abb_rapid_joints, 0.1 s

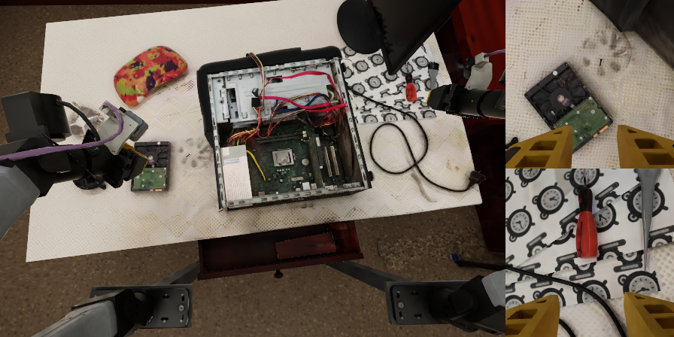R joints -19 128 76 -9 -17 -6, 484 -425 98, 54 12 -83, -9 -98 -20, 39. L joints 13 86 49 -35 21 46, 310 324 190, 36 -28 -89, -59 -80 1, 26. Camera 150 78 706, 24 -1 -97, -1 -100 0
T_ROB_R: MoveAbsJ [-19.4,127.9,76.2,-8.9,-17.2,-5.8], vmax, fine, tool0;
T_ROB_R: g_MoveTo 39.0;
T_ROB_L: MoveAbsJ [13.2,86.5,49.0,-34.7,20.8,46.4], vmax, fine, tool0;
T_ROB_L: g_MoveTo 25.8;

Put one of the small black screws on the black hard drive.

T_ROB_R: g_MoveTo 40.4;
T_ROB_L: MoveAbsJ [12.8,93.6,46.2,-26.8,24.8,53.8], vmax, fine, tool0;
T_ROB_L: g_MoveTo 24.6;
